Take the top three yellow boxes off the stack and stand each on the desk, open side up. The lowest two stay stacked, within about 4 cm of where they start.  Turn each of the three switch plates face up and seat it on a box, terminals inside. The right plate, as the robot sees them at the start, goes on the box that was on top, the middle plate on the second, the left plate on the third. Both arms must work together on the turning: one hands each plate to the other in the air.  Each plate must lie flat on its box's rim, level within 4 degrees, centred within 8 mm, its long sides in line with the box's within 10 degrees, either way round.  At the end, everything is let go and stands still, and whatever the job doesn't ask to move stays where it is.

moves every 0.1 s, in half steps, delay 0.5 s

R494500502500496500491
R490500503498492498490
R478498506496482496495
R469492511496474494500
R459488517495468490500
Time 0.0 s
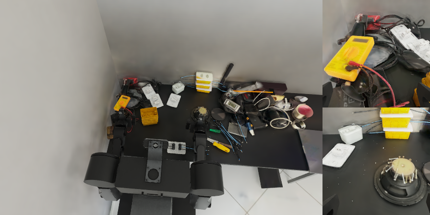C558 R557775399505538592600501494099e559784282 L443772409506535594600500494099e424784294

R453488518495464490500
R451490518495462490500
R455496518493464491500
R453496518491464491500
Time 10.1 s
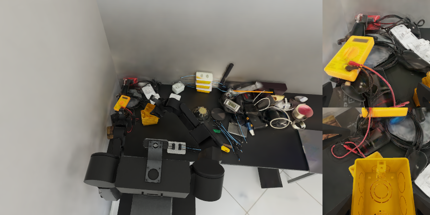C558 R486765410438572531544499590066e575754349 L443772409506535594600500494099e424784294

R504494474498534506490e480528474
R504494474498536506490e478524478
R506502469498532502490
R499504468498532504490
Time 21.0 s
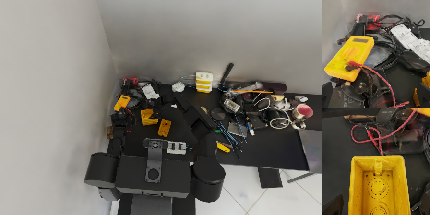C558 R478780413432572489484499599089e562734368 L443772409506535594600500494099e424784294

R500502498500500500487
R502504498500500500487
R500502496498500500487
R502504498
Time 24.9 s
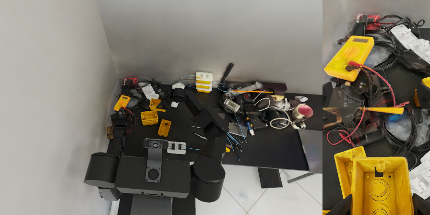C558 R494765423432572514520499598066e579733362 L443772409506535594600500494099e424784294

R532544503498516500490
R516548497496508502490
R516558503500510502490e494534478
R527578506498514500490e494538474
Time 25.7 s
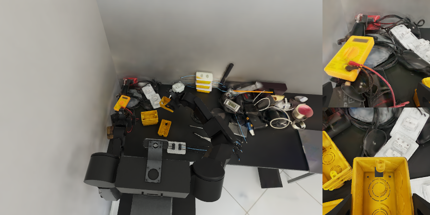C558 R511771428439571535548498587066e589740352 L443772409506535594600500494099e424784294

R505570490492504501490
R504562494
R498550494
R495542492
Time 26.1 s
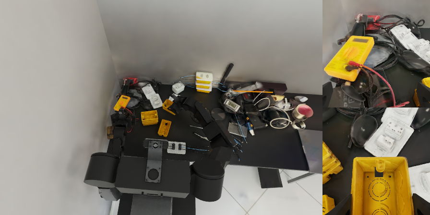C558 R515782430442571540554498584066e589744348 L443772409506535594600500494099e424784294

R495528492
R495522490
R495518492
R495516492
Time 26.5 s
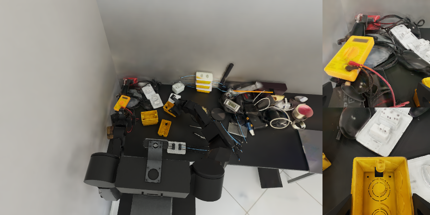C558 R517791431442571541557499582066e587747348 L443772409506535594600500494099e424784294

R495516492
R493512493
R493512493498500500525
R495510492498500500525
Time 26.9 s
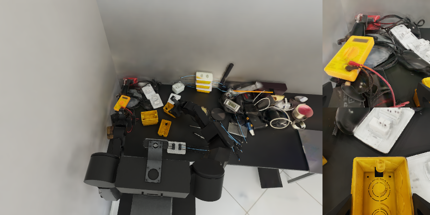C558 R517794431443571540557499582066e586747348 L443772409506535594600500494099e424784294

R498506496500500500519
hold
hold
hold
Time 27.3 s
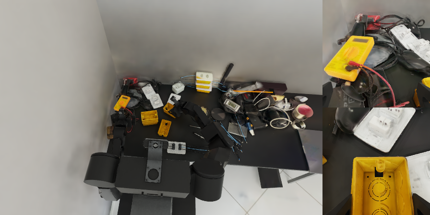C558 R517795430443571540557499582068e586747348 L443772409506535594600500494099e424784294

hold
R502494498
R504488498
R506472494
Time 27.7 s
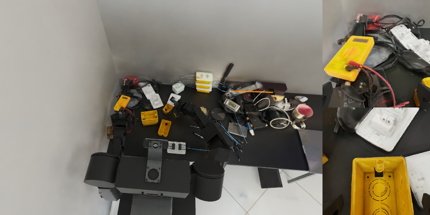C558 R516796430443572540557500582089e586748347 L443772409506535594600500494099e424784294

R507458489500496500500
R503448488502488500500
R495446490504482500500
R475444492504472502500
R461446491504464502500
R459458491504464498500
R455466488502466498500e469474539
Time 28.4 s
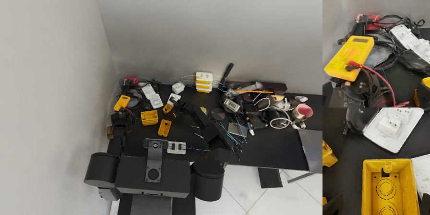C558 R515793426441573535553502585089e587747348 L443772409506535594600500494099e424784294

R451464486500464500500e465474541
R451462488500464502500
R457462495502466500500
R457464491502466500500
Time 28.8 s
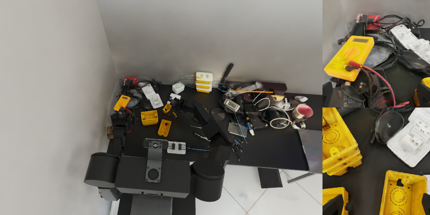C558 R508784422433572521531500595089e586742352 L443772409506535594600500494099e424784294

R457476493500472498500
R457486495500476500500
R476492500500488500500
R486506505500498498500
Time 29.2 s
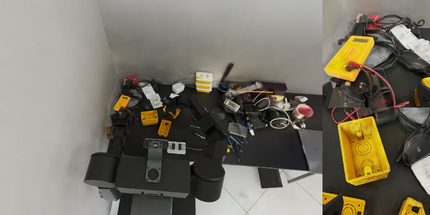C558 R498778416430572502502500600089e579737360 L443772409506535594600500494099e424784294

R486510503
R484512503500498498500
R478508500
R484508501
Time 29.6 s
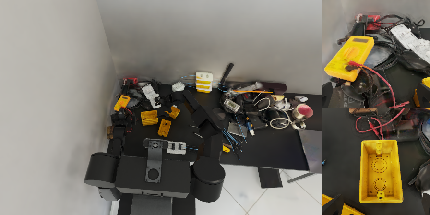C558 R489775413431571489484500599089e571733365 L443772409506535594600500494099e424784294

R492508503
R494512502e498492504
R492510501e498492504
R498512500
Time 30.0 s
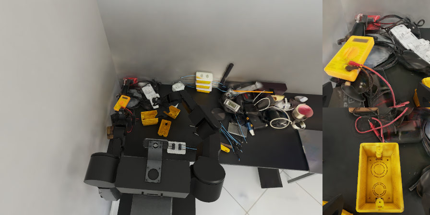C558 R487777413432572488483500599089e568733367 L443772409506535594600500494099e424784294

R494504506
R496500504
R498496504
R502496506
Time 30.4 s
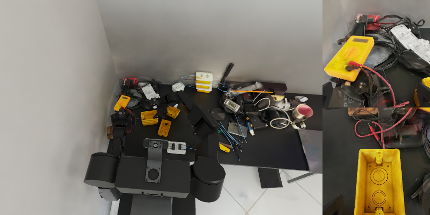C558 R484779413431571488483500598089e566733367 L443772409506535594600500494099e424784294

R500494506
R502496506
R502496506
R502498504
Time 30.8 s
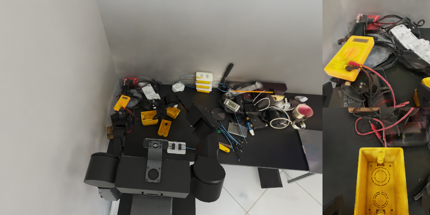C558 R483781412432572487482500598089e565733367 L443772409506535594600500494099e424784294

R500498504
R500498504
hold
R500496502
R500496500
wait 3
R492504499
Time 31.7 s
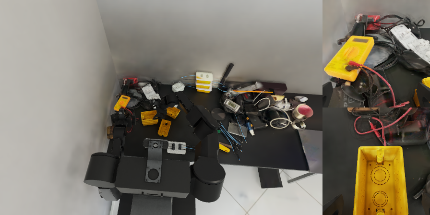C558 R484781413432572488483501599089e565733367 L443772409506535594600500494099e424784294

R484512495500502502500
R473522490500504500500
R465528485
R468528478
R475522484
R487518493
R495518492
R497516492
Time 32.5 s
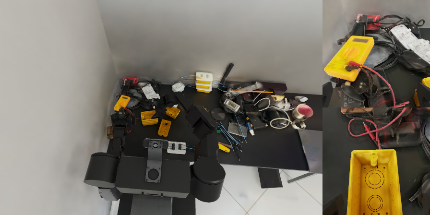C558 R480783414432573491486499599089e564734367 L443772409506535594600500494099e424784294

R499516492
R497514492
R499514492
R497514490498500500462
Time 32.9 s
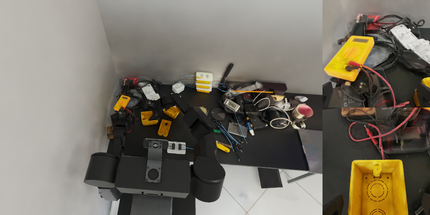C558 R477784413431572491485499599089e561735367 L443772409506535594600500494099e424784294

R499510492498500500462
R500506496498500500476
R500502498500500500487
R500502498500500500487
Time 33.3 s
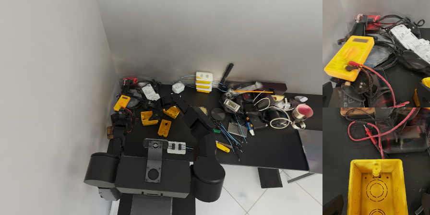C558 R477785413431572491485499599089e561735367 L443772409506535594600500494099e424784294

R500500498500500500487
hold
hold
R500494504
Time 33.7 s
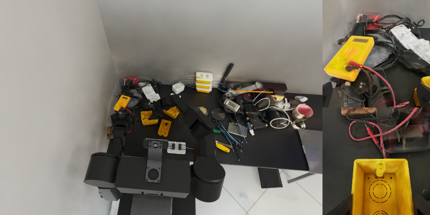C558 R477786412431572490485499599066e561736367 L443772409506535594600500494099e424784294

R503484510
R503458516
R504436522
R504432524
R503444518
R503466510
R507480511
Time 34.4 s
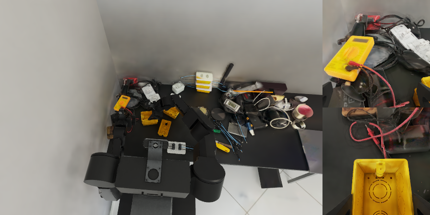C558 R476785411431571488486502599066e561735367 L443772409506535594600500494099e424784294

R509484513
R509482513
R507482513
R507482513
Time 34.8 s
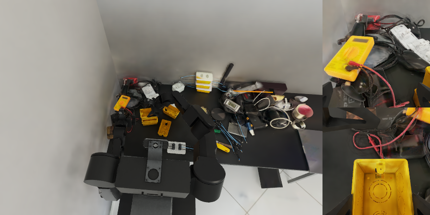C558 R475777412431571488484502599066e561733369 L443772409506535594600500494099e424784294

R505486510
R502492504
R502496502
hold
hold
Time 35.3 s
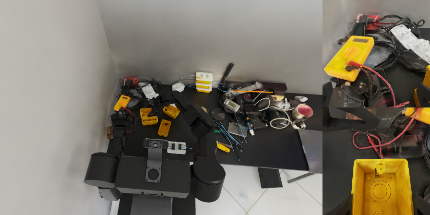C558 R476776413431572489485501599066e562732369 L443772409506535594600500494099e424784294

hold
R506500500500504500490
R510500497500508500490
R523502490500516500490
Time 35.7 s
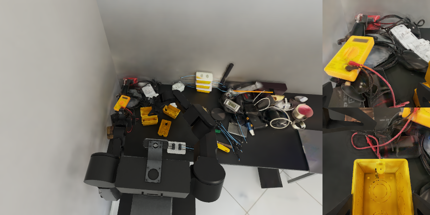C558 R477775414431572490485500599066e563732368 L443772409506535594600500494099e424784294

R530508480498522502490
R540512469498528502490
R542508469498532502490
R537498465500530502490
R535496465502530502490
R535496465502530504490
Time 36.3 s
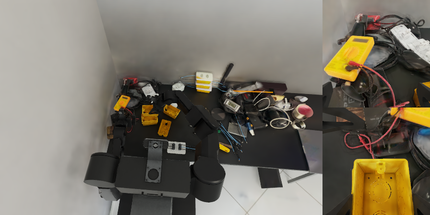C558 R480773416431572498496499600066e568734366 L443772409506535594600500494099e424784294

R539502467502530502490
R542504469500532502490
R540500469500532502490
R540500469502532500490
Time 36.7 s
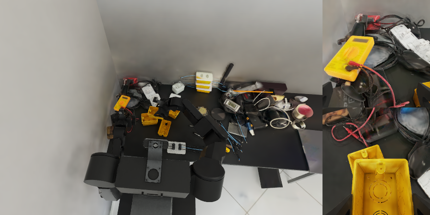C558 R490775413433573515523500597066e580743355 L443772409506535594600500494099e424784294

R538500471502532502490
R538500469500532502490e509540439
R542502471500534500490e505540439
R538500471500534504490
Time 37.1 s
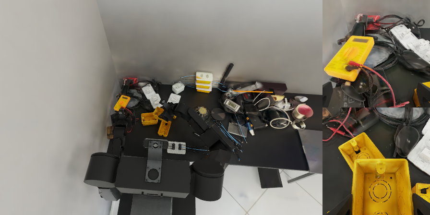C558 R501775409440572535550500586066e589751342 L443772409506535594600500494099e424784294

R538500471500532502490
R542506473500534500490
R542510473500534502490
R540524471498534502490
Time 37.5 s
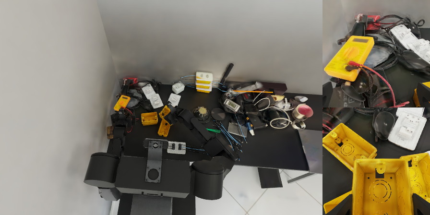C558 R510774406450572548569499572066e592757332 L443772409506535594600500494099e424784294

R542536473498534500490
R538550473498532502490
R536558475498532502490
R526564478496526502490
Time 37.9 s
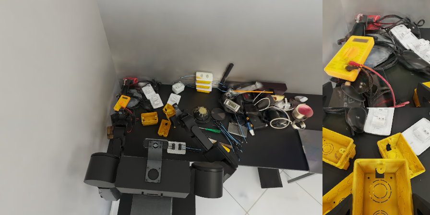C558 R521775403467571562588499548066e592763322 L443772409506535594600500494099e424784294

R515564483496520502490
R509562489496512500490
R501558490496506500490
R497546492
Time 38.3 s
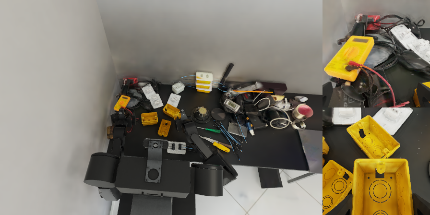C558 R533782399484571568597498524066e591767313 L443772409506535594600500494099e424784294

R493538491
R493528493
R493522493
R491518493
